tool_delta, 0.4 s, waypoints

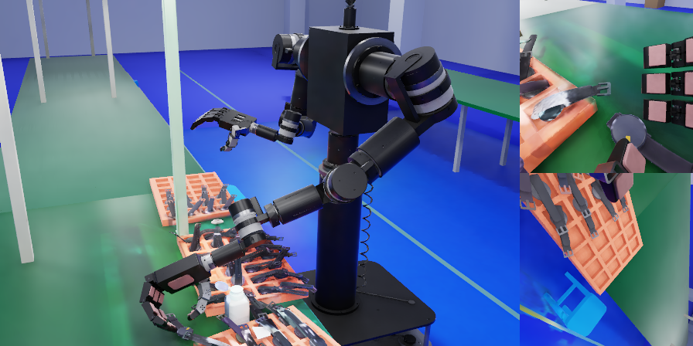R -177 676 2221, -86 38 -33, -36 0 93, 117, tips -37 84 167, 68 210 227, 65 238 202, 65 257 170. L -219 900 1246, -14 98 15, 70 -1 71, 51, tips -22 -98 158, -26 -149 163, -33 -171 140, -33 -188 112. Camera 945, 0 34 94, 100 0 0

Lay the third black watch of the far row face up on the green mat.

Rt500500500i500500500m500500500r500500500 L492499496506502499499i500500500m500500500r500500500
